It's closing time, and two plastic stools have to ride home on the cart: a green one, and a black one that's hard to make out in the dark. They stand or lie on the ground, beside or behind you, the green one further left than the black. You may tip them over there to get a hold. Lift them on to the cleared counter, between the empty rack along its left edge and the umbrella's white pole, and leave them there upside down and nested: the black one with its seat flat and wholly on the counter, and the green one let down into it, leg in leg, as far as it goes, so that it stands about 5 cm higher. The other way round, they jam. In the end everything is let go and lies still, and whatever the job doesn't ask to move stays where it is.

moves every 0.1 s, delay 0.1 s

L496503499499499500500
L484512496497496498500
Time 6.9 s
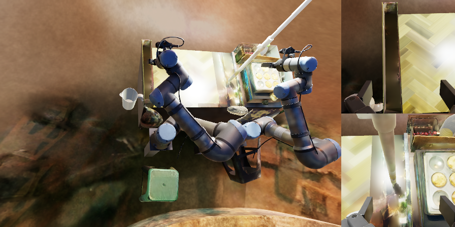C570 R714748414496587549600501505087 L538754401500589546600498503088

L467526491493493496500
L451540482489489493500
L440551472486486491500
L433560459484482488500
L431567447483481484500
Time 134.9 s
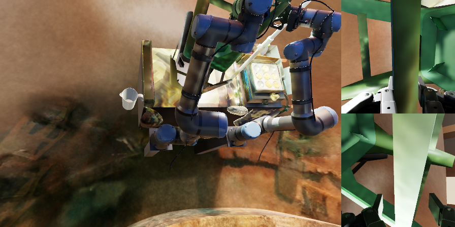C570 R660674442434551555474416547064 L608661420522574564476567430030

R496503503
R496503502
R497503502
R497503503
R498502502
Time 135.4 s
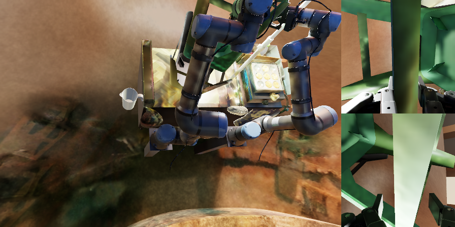C570 R659675443434551555474416547064 L608661420522574564476567430030

R498502502
R498502501
R497502502
R497502502
R497502502
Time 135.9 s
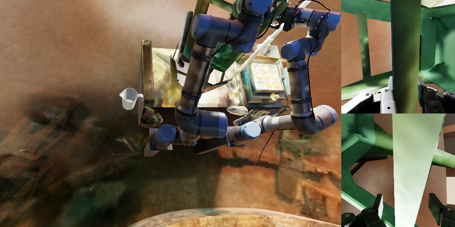C570 R658675444434551555474416547064 L608661420522574564476567430030

R498502502
R498502502
R498502502
R497502502
R497503502
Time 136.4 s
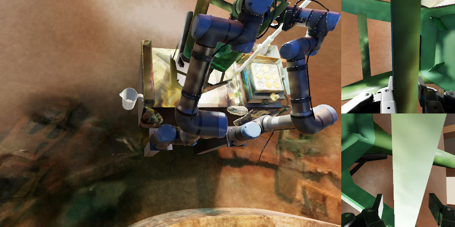C570 R657676444434551555474416547064 L608661420522574564476567430030

R498502501
R499502501500500500460
R499501500500500500460
R499501500500500500460
R499500500500500500460
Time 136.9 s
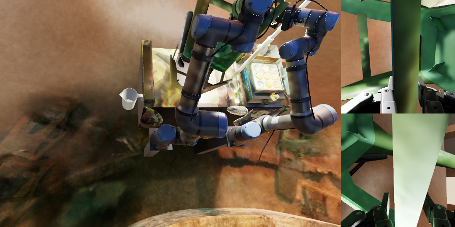C570 R657676445434551555474416547039 L607661420522574564476567430030

R500500500500500500468
R500499500500500500470
R500499500500500500470
R500500500500500500470
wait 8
R499502499501500500490 L499506498501501499490
R499505498503500499490 L498511497502501499490
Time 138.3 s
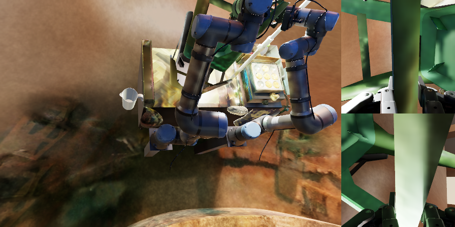C570 R657677445434551555474416547030 L607661420522574564476567430030

R498507496504500499490 L497514495504501498490
R499507495505500498490 L497513495505500498490
R498508495504500498490 L497513495505500498490
R499506497503500499490 L499509496503501499490
R499506497503500499490 L499509496503501499490
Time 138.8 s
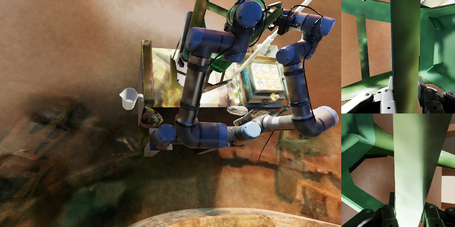C570 R656680444436549559472414542030 L606667419524570567477571434030

R499506496504500499490 L499510495504501499490
R499508494505500498490 L498513493505500498490
R498508494504500499490 L498513494505500498490
R499505496 L498508496503500499490
R499505496503500499490 L498508495504500499490
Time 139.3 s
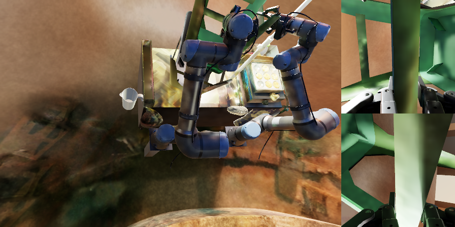C570 R655683442437547562471412537030 L605673416526566571478575438030

R499505495504500499490 L498509494504500499490
R498508493505500498490 L498513492505500499490
R498507494504500498490 L498512493504500499490
R498507494504500498490 L498511493504500499490
R498507494503500499490 L498511493504500499490
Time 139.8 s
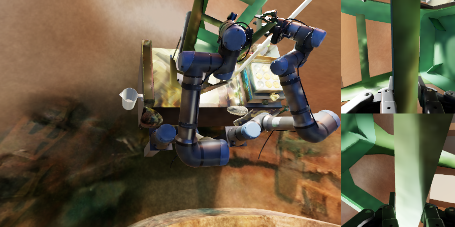C570 R654686440438545564469411532030 L604678414527561574479579442030

R498507493504500499490 L498512493505500499490
R498508493504500499490 L498513493505500499490
R498508493504500499490 L498513493504500498490
R498508493504500499490 L498513493504500498490
R499506494503500499490 L499510494504500499490
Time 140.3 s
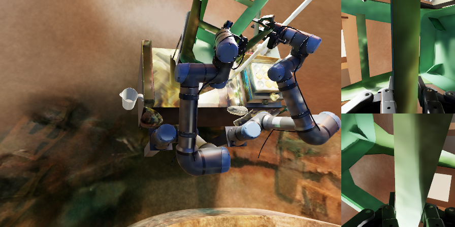C570 R653690437439542567467409527030 L603685411528556578481583447030

R499507495503499499490 L499510494504500499490
R499509495502499499490 L499511495503500499490
R498511494503500499490 L498514494503500499490
R498511494503500499490 L498514494503500499490
R498510494503500499490 L498514494504500499490
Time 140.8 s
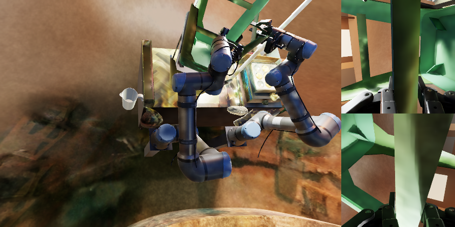C570 R653694435439540569466409523030 L602691408529552580483585451030

R498510494503500499490 L499513494504500499490
R499508495 L499511495503500500490
R499509496502500499490 L499511496502500500490
R499510496502499499490 L499513496502500499490
R499512495503499499490 L499514496503500499490
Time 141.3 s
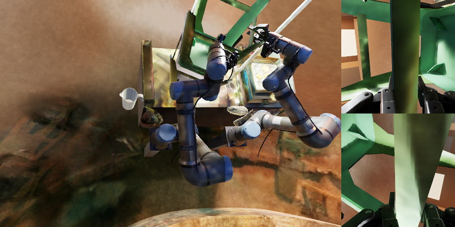C570 R652698433440538570465409519030 L602697406530548582484588454030

R499511495 L499513496
R499509496502500499490 L499511497
R498509497 L499510497502500500490
R499508497502500499490 L499509497
R499507497 L500508497502501499490
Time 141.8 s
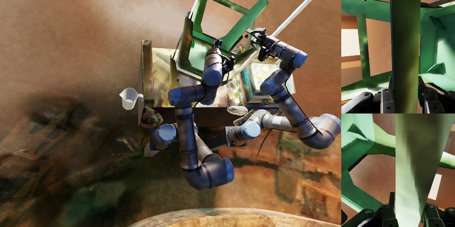C570 R652703431440537571463408517030 L601703404530546584485589457030

R500505497 L500505497
R499505498 L500505498
R500506499 L500505499501500500490
R500506499501500500490 L500506499
R500505499 L500505499
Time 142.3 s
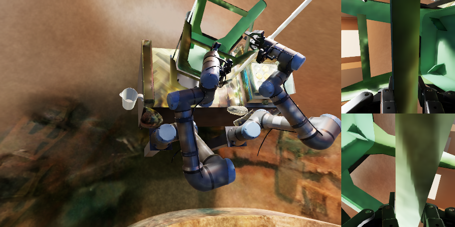C570 R651706431440536572463408516030 L601706404531545584485589458030

R500504499 L500504499
R500504499 L500504499
R500504499 L500503499501500500490
R500503499 L500503499
R500503499 L500503500
